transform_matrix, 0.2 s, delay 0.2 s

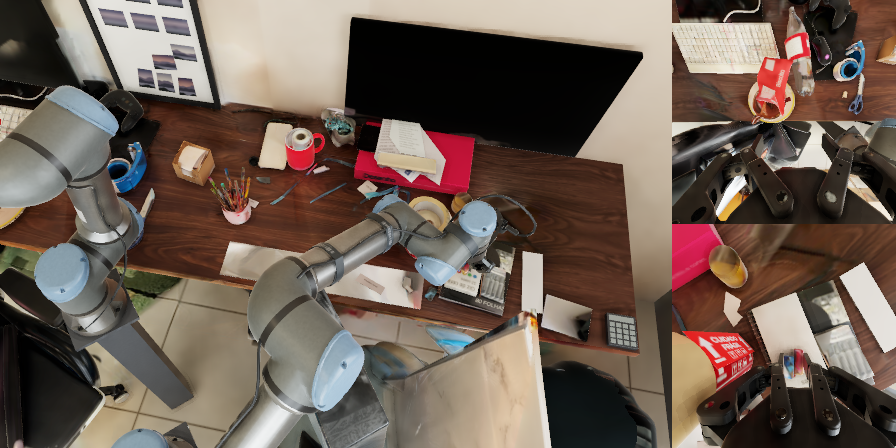R 855 -164 49, 20 6 -98, 31 -95 0, 31. L -104 633 360, -1 0 -100, 75 -66 0, 87. Camera 235 -535 1326, 27 43 -86, 86 -52 0
right matrix: 0.928 0.315 0.201 0.855 0.309 -0.949 0.063 -0.164 0.211 0.004 -0.978 0.049; gripper: 0.031
left matrix: 0.665 0.747 -0.007 -0.104 0.747 -0.665 0.000 0.633 -0.005 -0.005 -1.000 0.360; gripper: 0.087

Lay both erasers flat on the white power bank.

right matrix: 0.928 0.315 0.199 0.851 0.309 -0.949 0.063 -0.166 0.208 0.003 -0.978 0.069; gripper: 0.000
left gripper: 0.086
